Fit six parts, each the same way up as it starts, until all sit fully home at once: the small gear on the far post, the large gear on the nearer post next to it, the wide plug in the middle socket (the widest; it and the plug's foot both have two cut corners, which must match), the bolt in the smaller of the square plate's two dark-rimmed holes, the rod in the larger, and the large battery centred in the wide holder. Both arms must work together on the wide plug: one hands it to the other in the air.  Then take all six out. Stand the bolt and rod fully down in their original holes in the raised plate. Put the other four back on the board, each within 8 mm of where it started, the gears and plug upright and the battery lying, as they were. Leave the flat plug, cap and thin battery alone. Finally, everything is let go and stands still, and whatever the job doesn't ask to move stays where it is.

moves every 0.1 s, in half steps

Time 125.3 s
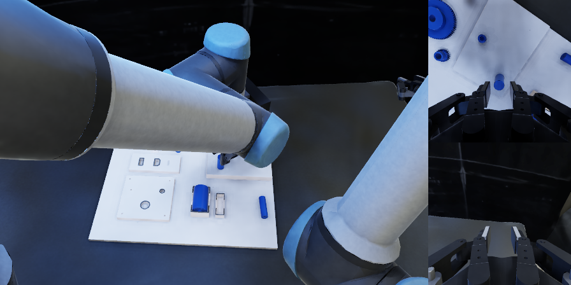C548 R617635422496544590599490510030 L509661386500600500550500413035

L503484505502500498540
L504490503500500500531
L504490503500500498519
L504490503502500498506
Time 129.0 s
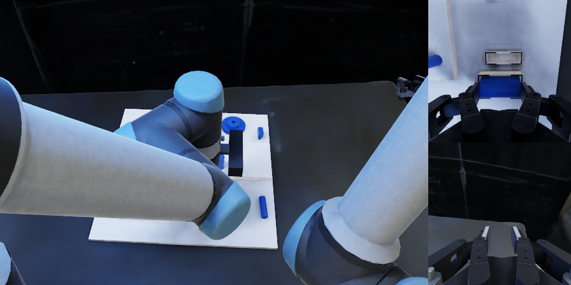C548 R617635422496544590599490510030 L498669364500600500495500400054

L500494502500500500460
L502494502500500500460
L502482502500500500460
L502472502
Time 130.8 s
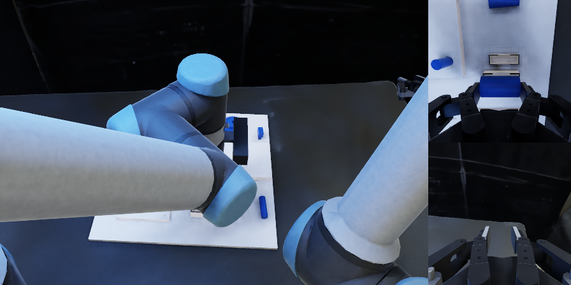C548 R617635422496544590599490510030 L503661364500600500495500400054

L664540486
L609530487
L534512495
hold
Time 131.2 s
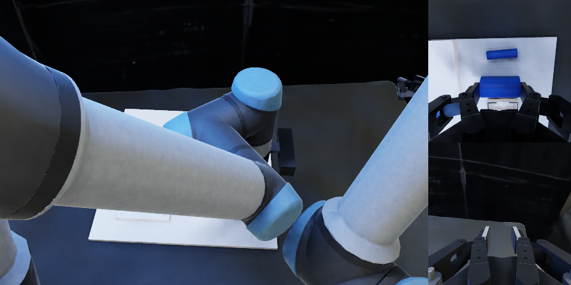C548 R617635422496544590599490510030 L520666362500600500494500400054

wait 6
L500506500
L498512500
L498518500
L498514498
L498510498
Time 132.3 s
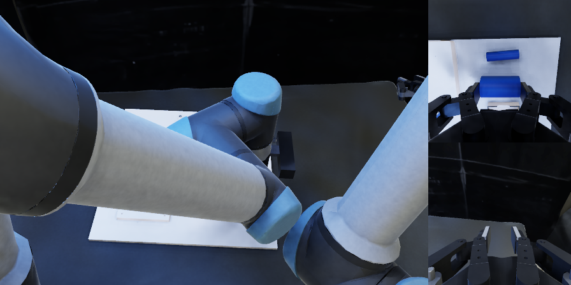C548 R617635422496544590599490510030 L521668363500600500494500400054

L496508497
L496506499500500500515
L496504499500500500515
L496500499500500500515
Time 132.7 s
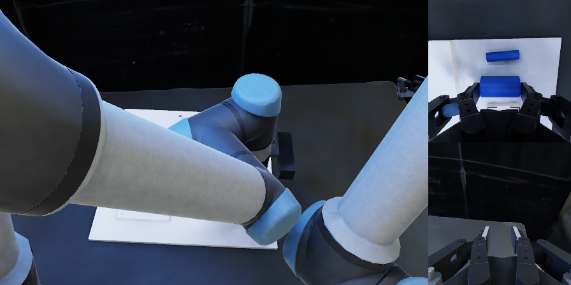C548 R617635422496544590599490510030 L521668363501600500494500400063

L496498497500500500513
L496488497
L496478497
L496470499500500500515
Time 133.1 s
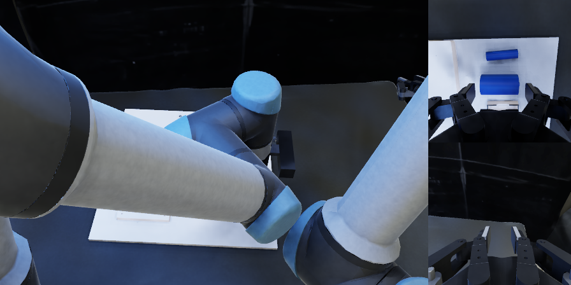C548 R617635422496544590599490510030 L521666362501600500494500400070

L498468500500500500515
L500478500500500500515
L500488500
hold
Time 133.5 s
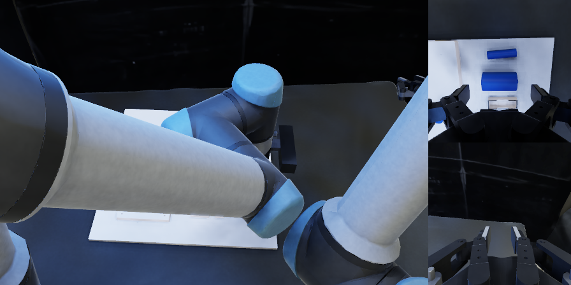C548 R617635422496544590599490510030 L520663362500600500494500400084

hold
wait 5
L502472502
L505412503
L502356502
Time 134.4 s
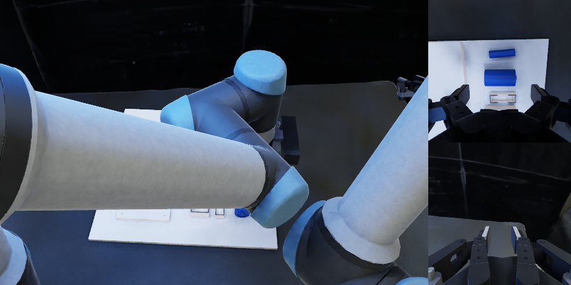C548 R617635422496544590599490510030 L521654363500600500494500400084

L498364500
L496426497
L498480500
hold
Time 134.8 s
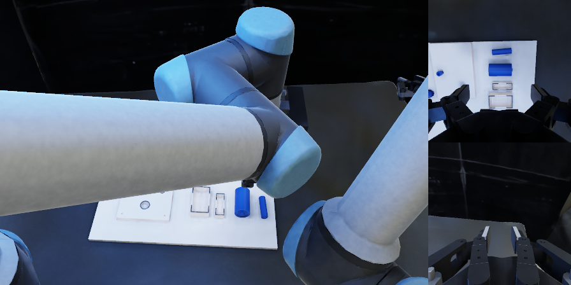C548 R617635422496544590599490510030 L520640362501600500494500400084

hold
hold
hold
hold
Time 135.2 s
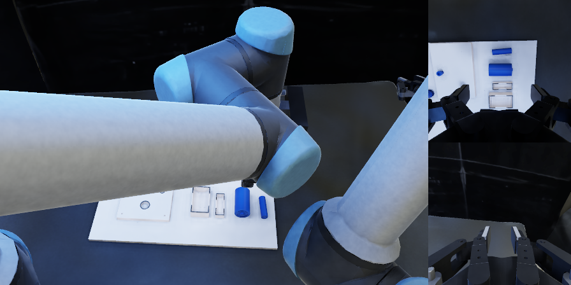C548 R617635422496544590599490510030 L520640362501600500494500400084

hold
hold
hold
hold
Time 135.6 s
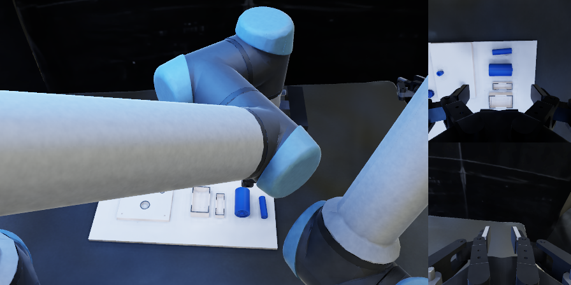C548 R617635422496544590599490510030 L520640362501600500494500400084

hold
hold
hold
hold
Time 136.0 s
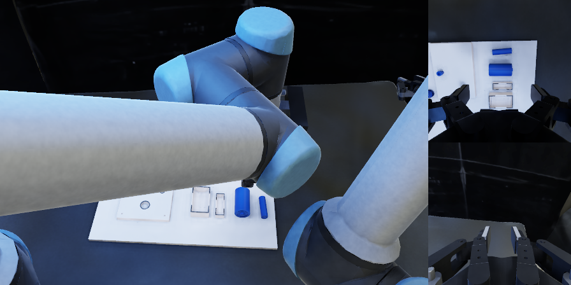C548 R617635422496544590599490510030 L520640362501600500494500400084

done
